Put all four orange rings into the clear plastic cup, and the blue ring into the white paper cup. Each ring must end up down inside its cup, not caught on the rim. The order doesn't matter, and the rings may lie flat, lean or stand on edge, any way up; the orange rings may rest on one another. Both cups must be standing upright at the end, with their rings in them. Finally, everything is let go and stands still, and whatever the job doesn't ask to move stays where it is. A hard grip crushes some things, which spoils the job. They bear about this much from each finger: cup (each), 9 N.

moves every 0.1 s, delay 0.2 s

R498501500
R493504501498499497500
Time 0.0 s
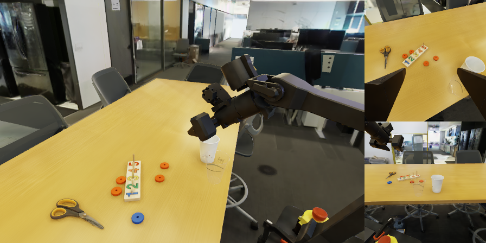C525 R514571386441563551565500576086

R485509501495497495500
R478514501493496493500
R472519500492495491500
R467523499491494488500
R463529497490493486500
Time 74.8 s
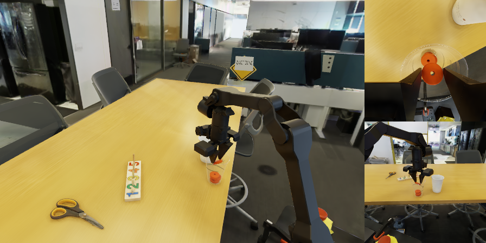C525 R536618412500600500575500566033

R500504500
R500505500
R500505500
R500504500
R500504500
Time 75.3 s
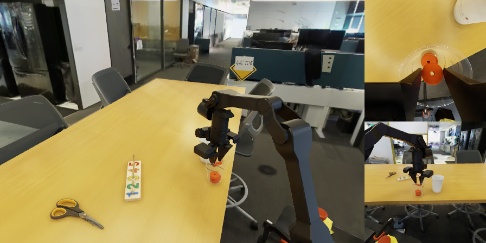C525 R536620412500600500575500566033

R500503499
R500503499
R500503500
R500504500
R499505500
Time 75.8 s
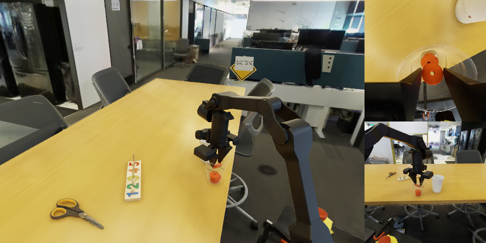C525 R536622412500600500575500566033

R500505500
R500505500
R501504500
R501502500
hold
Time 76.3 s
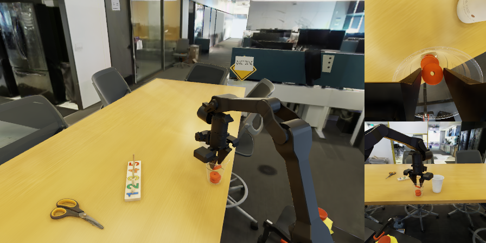C525 R536624412500600500575500566033

hold
hold
R500500500499500499514
R500500499499500499508
hold
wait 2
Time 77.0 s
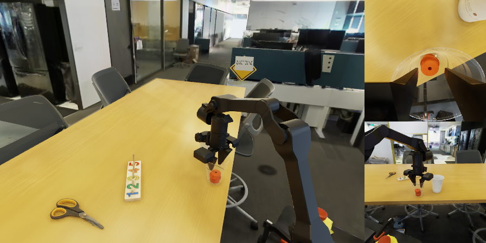C525 R536625411501600499575500566041

hold
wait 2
R500493500
R500487500
R500476500
R501470499
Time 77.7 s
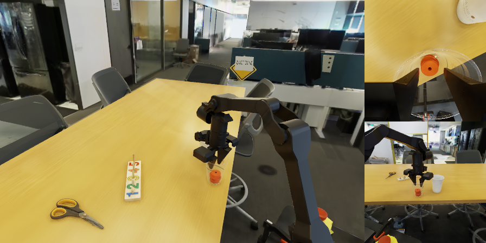C525 R535622412500600500575500566041

R502467497
R503468496
R504469493504500502500
R505470489506500504500
R506475489506500504540
